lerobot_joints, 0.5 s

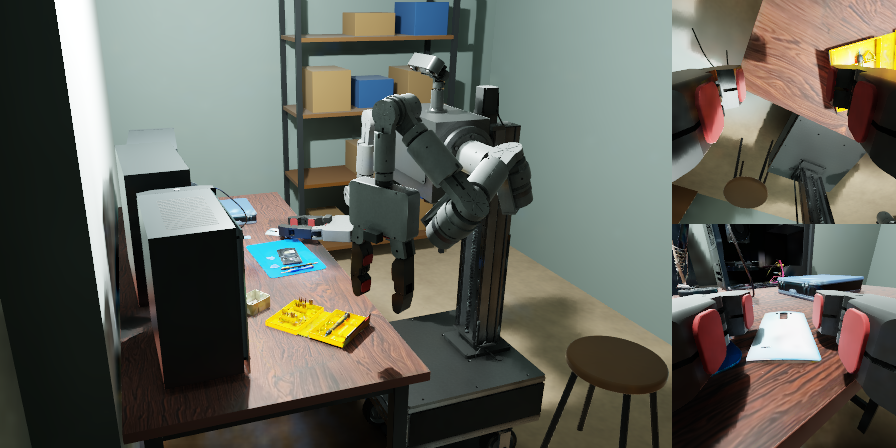R joints -93 78 3 -79 107 -120 -61, 364 -471 34, 79 -61 -7, -61 -79 -1, 83. L joints -160 -55 129 -105 -82 131 -85, 379 459 174, -1 -1 -100, 39 -92 1, 106. Camera 935 1680 852, -32 -88 -34, -94 34 0
{"right_j1.pos": -92.6, "right_j2.pos": 78.3, "right_j3.pos": 3.0, "right_j4.pos": -79.5, "right_j5.pos": 107.0, "right_j6.pos": -120.5, "right_j7.pos": -60.7, "right_grip.pos": 78, "left_j1.pos": -160.0, "left_j2.pos": -55.2, "left_j3.pos": 129.5, "left_j4.pos": -104.7, "left_j5.pos": -81.6, "left_j6.pos": 130.7, "left_j7.pos": -85.1, "left_grip.pos": 100}

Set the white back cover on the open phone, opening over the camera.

{"right_j1.pos": -93.7, "right_j2.pos": 77.7, "right_j3.pos": 4.9, "right_j4.pos": -80.4, "right_j5.pos": 106.4, "right_j6.pos": -118.8, "right_j7.pos": -61.2, "right_grip.pos": 93, "left_j1.pos": -160.0, "left_j2.pos": -55.2, "left_j3.pos": 129.5, "left_j4.pos": -104.7, "left_j5.pos": -81.6, "left_j6.pos": 130.7, "left_j7.pos": -85.1, "left_grip.pos": 100}
